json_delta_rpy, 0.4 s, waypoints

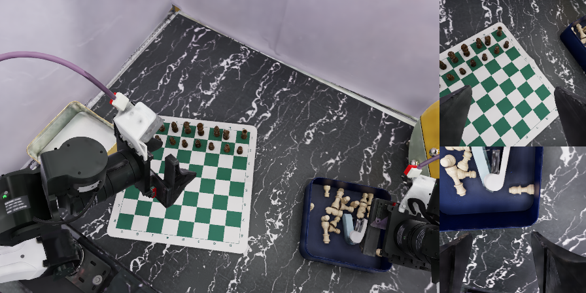R 369 -234 131, 30 10 -95, 31 -95 0, 67. L 270 180 242, 88 -25 -40, -19 -96 18, 93. Camera 143 -8 768, 33 22 -92, 54 -84 -1

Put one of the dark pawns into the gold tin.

{"right": {"position": {"x": -14.4, "y": -18.6, "z": 24.9}, "rotation": {"roll": 0.1, "pitch": -0.5, "yaw": -0.4}, "grip": 0.75}, "left": {"position": {"x": 0.1, "y": 0.0, "z": 0.2}}}
